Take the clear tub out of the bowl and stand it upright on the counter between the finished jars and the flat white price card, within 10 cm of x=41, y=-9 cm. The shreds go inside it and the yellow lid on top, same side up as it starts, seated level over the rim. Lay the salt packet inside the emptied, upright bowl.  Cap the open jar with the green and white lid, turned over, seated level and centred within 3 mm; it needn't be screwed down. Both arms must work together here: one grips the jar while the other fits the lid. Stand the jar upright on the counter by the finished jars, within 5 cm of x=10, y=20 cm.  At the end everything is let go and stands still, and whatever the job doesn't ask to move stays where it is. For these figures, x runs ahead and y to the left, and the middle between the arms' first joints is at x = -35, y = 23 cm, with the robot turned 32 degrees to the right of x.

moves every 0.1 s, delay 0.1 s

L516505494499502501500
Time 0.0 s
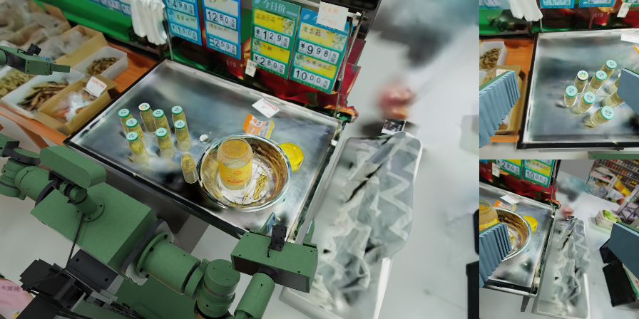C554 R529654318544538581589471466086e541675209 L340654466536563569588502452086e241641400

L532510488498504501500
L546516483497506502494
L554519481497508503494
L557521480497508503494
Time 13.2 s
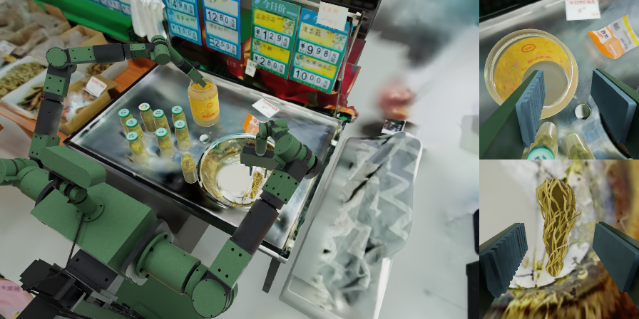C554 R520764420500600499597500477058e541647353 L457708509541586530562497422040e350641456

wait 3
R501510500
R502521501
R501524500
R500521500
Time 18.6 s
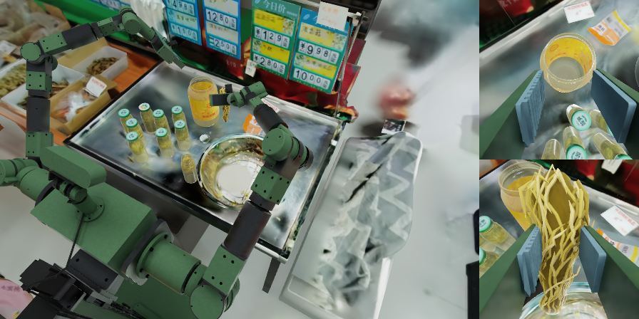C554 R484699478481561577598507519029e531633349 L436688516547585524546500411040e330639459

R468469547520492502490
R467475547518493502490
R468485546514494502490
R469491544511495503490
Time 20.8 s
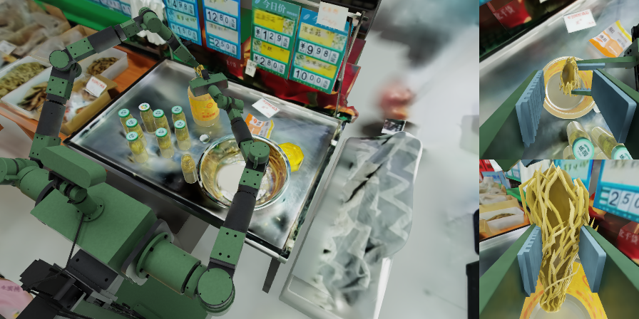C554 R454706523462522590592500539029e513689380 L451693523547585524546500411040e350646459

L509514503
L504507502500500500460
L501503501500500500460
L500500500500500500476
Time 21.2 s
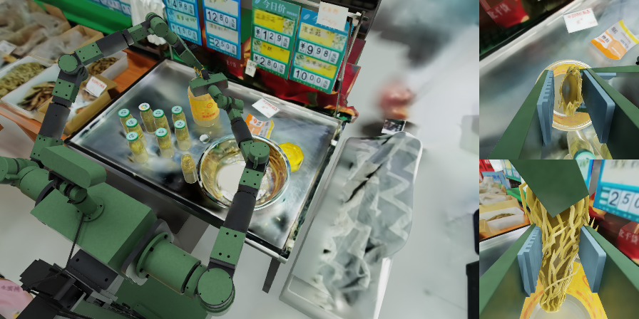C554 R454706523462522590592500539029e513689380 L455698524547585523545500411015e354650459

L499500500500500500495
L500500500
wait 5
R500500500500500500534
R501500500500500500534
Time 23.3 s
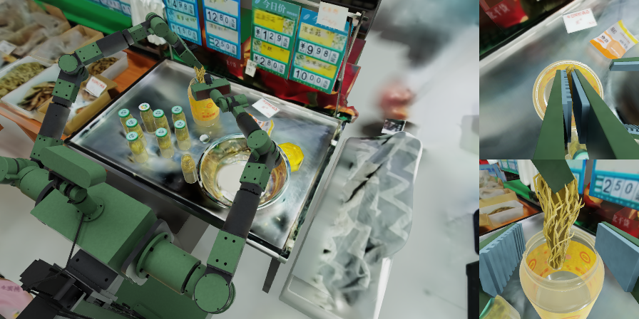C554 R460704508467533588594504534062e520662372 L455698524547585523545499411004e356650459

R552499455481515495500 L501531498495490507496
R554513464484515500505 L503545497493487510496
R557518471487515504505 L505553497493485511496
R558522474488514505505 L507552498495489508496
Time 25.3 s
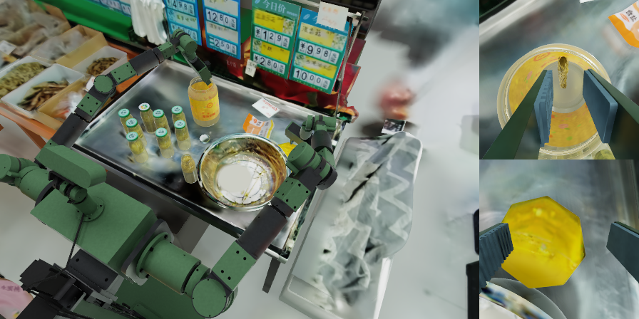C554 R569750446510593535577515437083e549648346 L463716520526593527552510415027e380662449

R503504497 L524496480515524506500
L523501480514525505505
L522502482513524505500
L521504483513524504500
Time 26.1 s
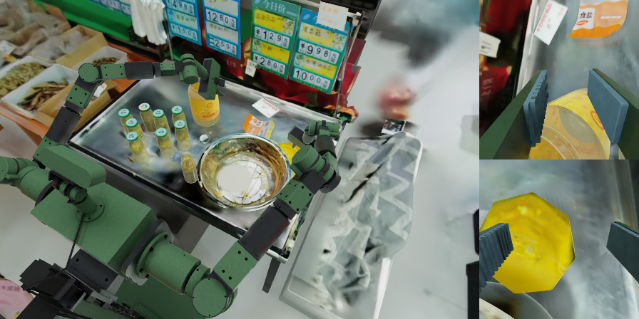C554 R571753444510593534576515437083e551649345 L482718505541582540480550416034e374651449

L516511486512526502500
L515513486511526502500
L515515486510525501500
L514519487510525501500
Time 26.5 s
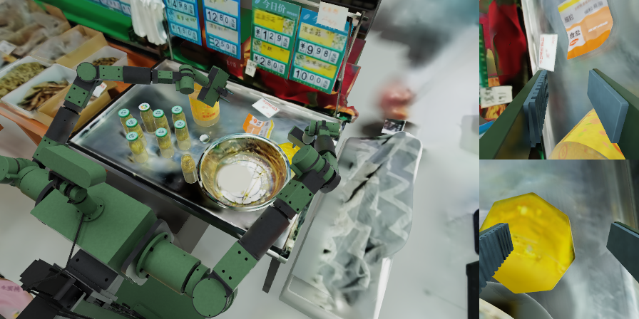C554 R571753444510593534576515437083e551649345 L489722498554576535450563441034e370654453

L514521487510525501500
L515533486509525501500
L516544487509524501500
L511555492505515501500
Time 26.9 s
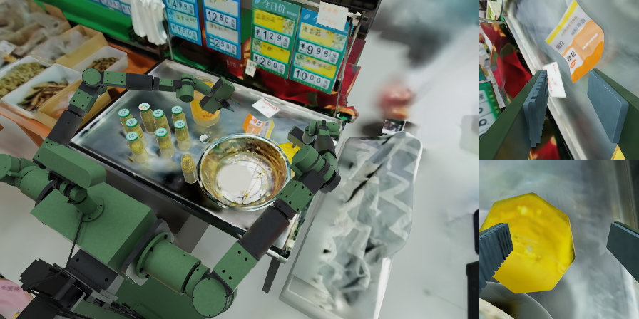C554 R571753444510593534576515437083e551649345 L497732492565572524432569475034e369665458

L506560496501505500500
L503551498
L502539499
L500521499
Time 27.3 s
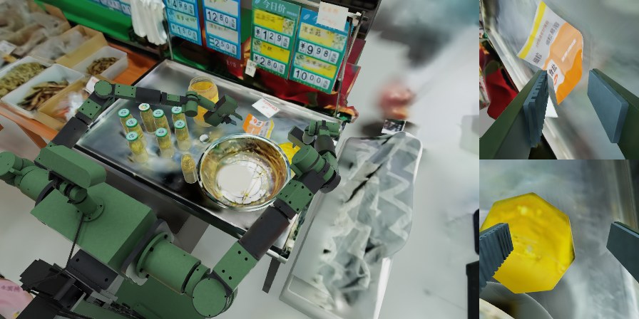C554 R571753444510593534576515437083e551649345 L499754492567572520430570484034e372678460

L499506499
hold
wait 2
L504513501
L510524502
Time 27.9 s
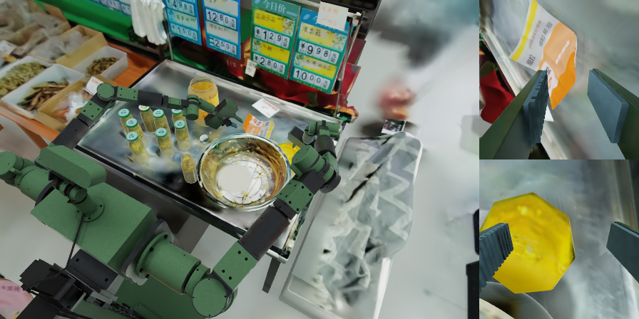C554 R571753444510593534576515437083e551649345 L500757492567571521430570484034e374682459

L516528502
L520525503
L518519501
L515514500
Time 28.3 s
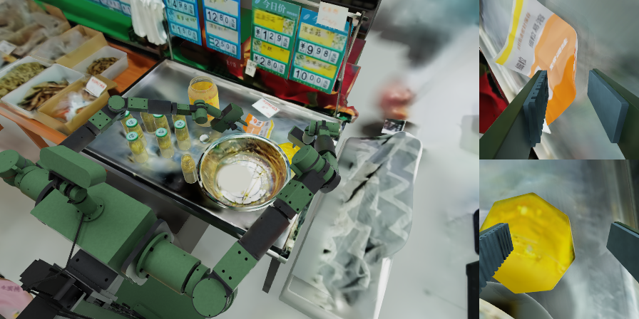C554 R571753444510593534576515437083e551649345 L506767494567571521430570484034e381693455

L511509500
L508508499
L504504499499500500465
L501502498499500500465
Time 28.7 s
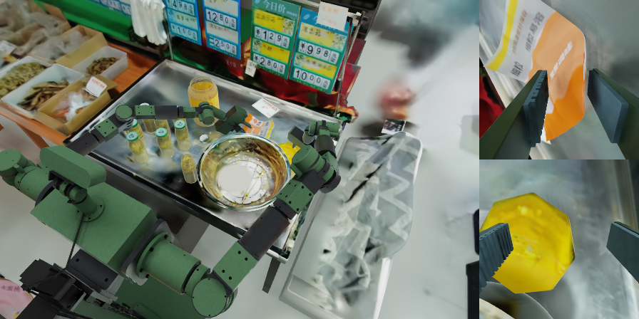C554 R571753444510593534576515437083e551649345 L510770495567572520430570484027e386700450

L500500499500500500481
L500500500500500500487
L500500501500500500488
L500500499500500500488
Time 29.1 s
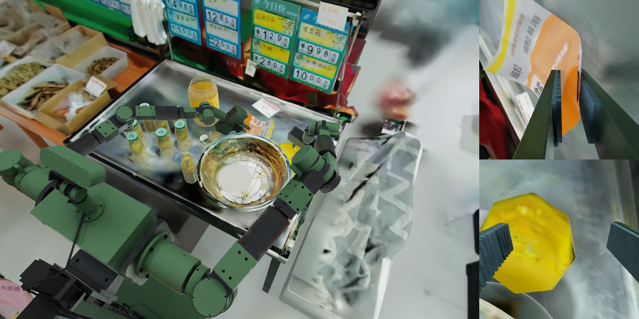C554 R571753444510593534576515437083e551649345 L511771494567572520430570483013e386701450

hold
hold
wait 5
L497484498
L495468497
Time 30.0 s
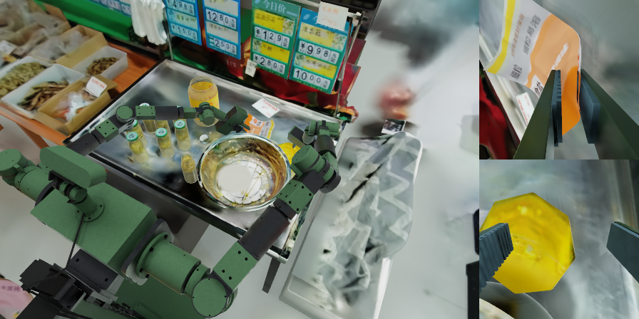C554 R571753444510593534576515437083e551649345 L510770493567572520430569483013e386699450

L493450496
L490439495
L490439485501503500490
L491446473501506500490
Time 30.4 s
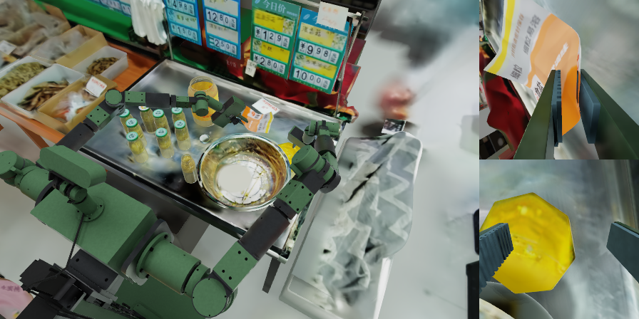C554 R571753444510593534576515437083e551649345 L507750490566572519430569483013e379683455

L492463456501511501490
L493479444501516502490
L494490439500517502490
L495495438500517501490
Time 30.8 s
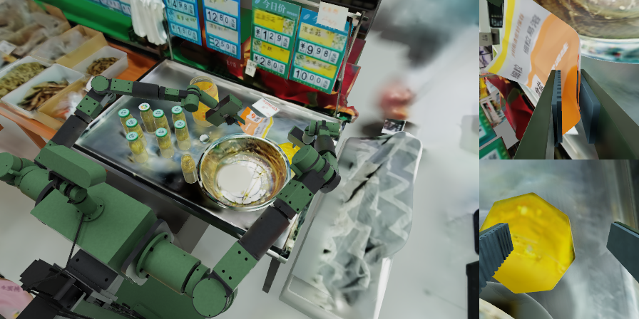C554 R571753444510593534576515437083e551649345 L504737470567574507426567497013e373671458

L495498438500517502490
L496498438500517502490
L497503437500517501490
L497508438500516501490
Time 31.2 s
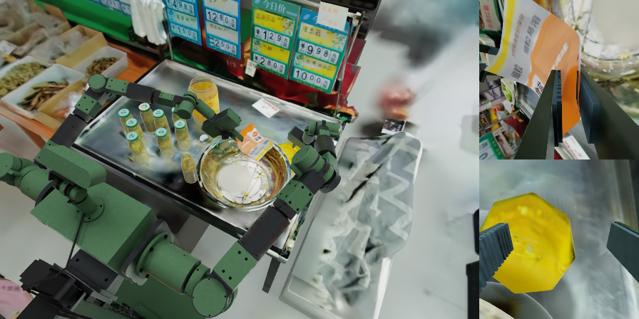C554 R571753444510593534576515437083e551649345 L501736444565575490426566516012e372670458

L499519450500512502490e512504494
L501528461500509501490e514509493
L503536475500505500490
L504542486
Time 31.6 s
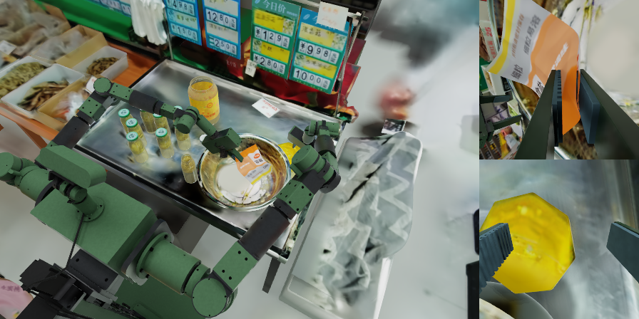C554 R571753444510593534576515437083e551649345 L501745424561576480429565528012e376673456

L505540491
L505538492
L503528495
L501518497
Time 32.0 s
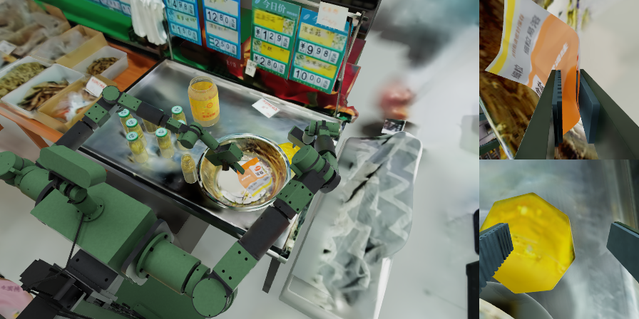C554 R571753444510593534576515437083e551649345 L502762420561577479429564528012e381680454

L501508499
hold
hold
hold
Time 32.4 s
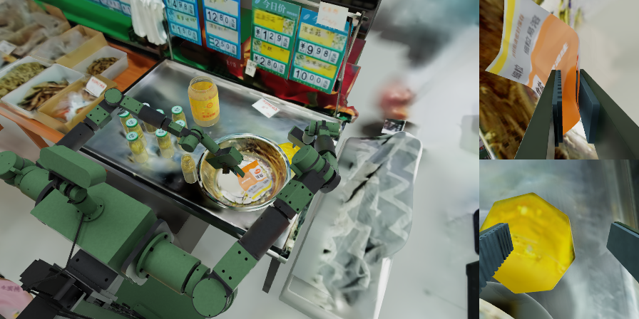C554 R571753444510593534576515437083e551650345 L503765420561577479429564528012e381682454

hold
R491512500498500502500 L500499500500500500522
R481524501496500504500 L500499500500500500522
R482530501496499503500 L500500500500500500513
R489530501497499502500
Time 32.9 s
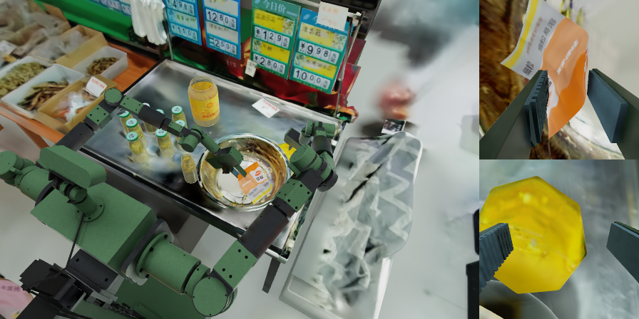C554 R566759444507595531577515437083e551653347 L503765420561576479429565528034e381682454

R495521500 L494485502
R498511500 L488469503
R500505500 L488459504
L490453505
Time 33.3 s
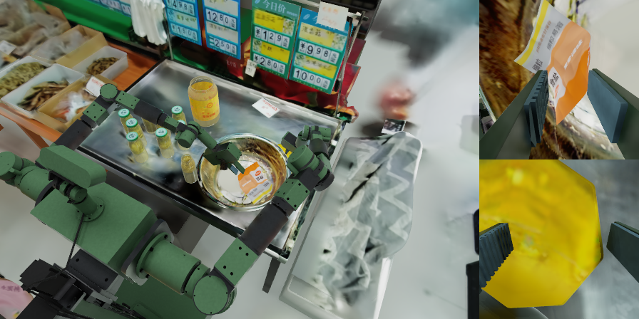C554 R564766445506595530576515437083e551657350 L500756420561576479429565528034e378677455

L494456504
L496462502
L498479501
L500494501
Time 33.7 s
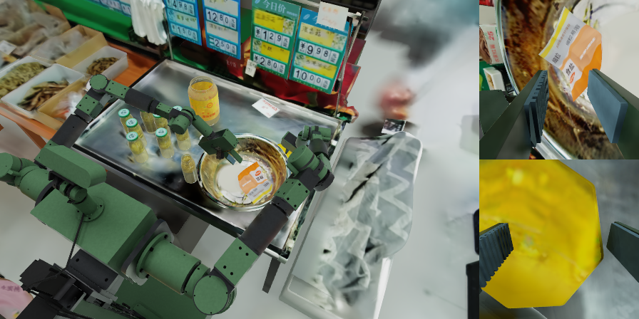C554 R564766445506595530576516437083e551657350 L498739421562576479429565528034e374668456

hold
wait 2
R495500506 L499498508497493501500
R489500513500499499500 L499495516495485501500
R485501524501495499500 L498492523494478501492
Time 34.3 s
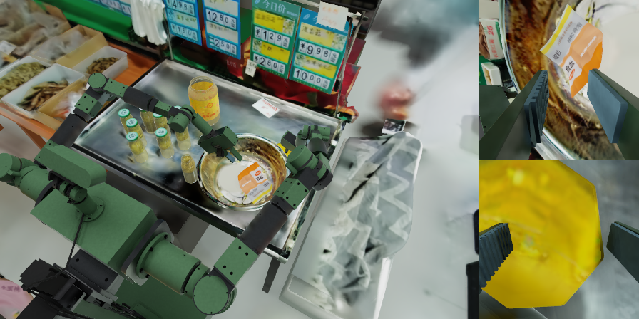C554 R563766447506595530576515437083e549658352 L498738424562576482427565520034e373665456

R485501533501492500500 L498491528492474502492
R482502539501492499500 L498489530492473502492
R480501543503492498500 L498490528492473502494
R474502543504491498500 L498490529492473501492
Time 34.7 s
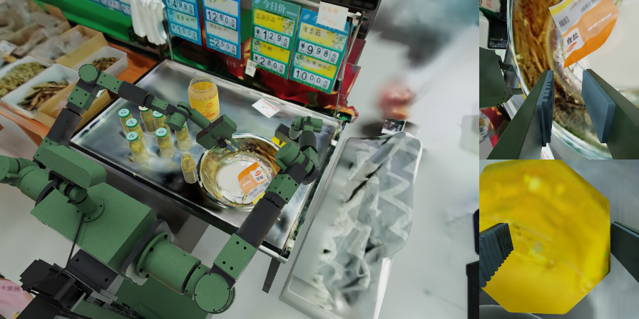C554 R557765462505594533583515446083e543666361 L497735436564577497424562481023e372653451

R474502542505491498500 L498490529491472501494
R471502541507491497500 L498491529491472501492
R469501539509491496500 L498491529491473501494
R468500537510492496500 L498493529491473500494
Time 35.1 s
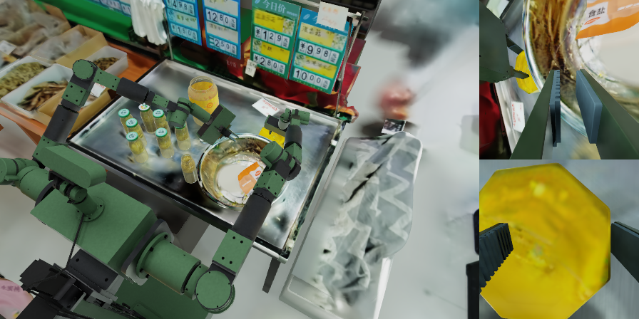C554 R547765480504591542590515459083e534675370 L496731448560579512439555443013e374644444

R466500536510492496500 L498495530491472499500
R465500534511492496500 L498497529491473498500
R465501532511493497500 L498498529491473496500
R473500524509494498500 L498500528491473495493
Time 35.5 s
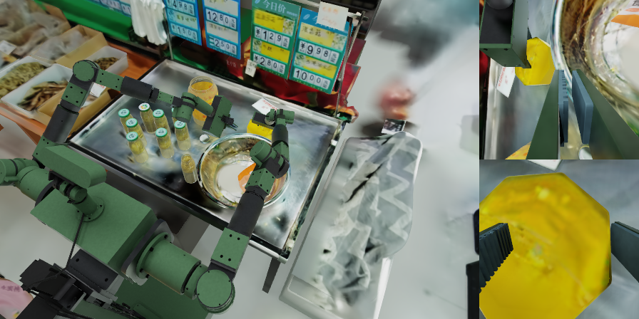C554 R533765495504582557595515472084e527679374 L495730461554580525471546416007e378640438

R477501519507495498500 L499501529491473494493
R494489508504497499500 L499503528492474492500
R507478500503498500500 L499504527492474491500
R524477496509494503460 L499506527493474490500
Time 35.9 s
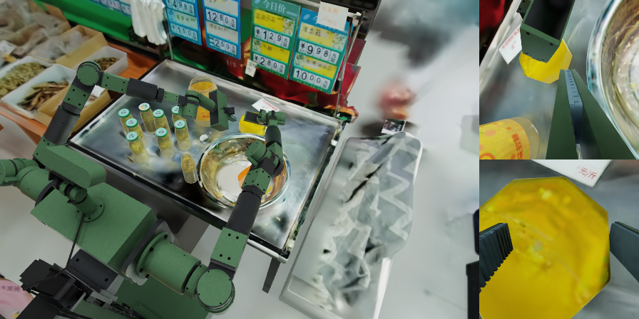C554 R526763501501577564597515480084e526682374 L494731473550579535513534407000e383639432

R536479493515489505460 L499508528494474489500
R537485493515491506460 L499509527494475488500e515506488
R531490494512493505470 L499510528494475487500e516509489
R517497496506497503483 L499511527495475487500
